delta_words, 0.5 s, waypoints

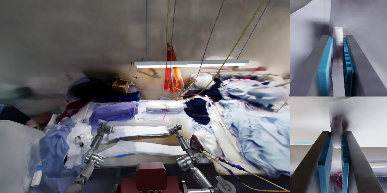R 265 1188 704, -3 88 48, -100 0 -5, 8. L -373 1192 650, -4 96 29, 98 -1 18, 8. Camera 1249, 0 71 70, 100 0 0

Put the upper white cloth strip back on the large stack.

R left 12 down 31 away 20 tipaway 0 close 8 L left 11 down 29 away 21 tipaway 0 close 8
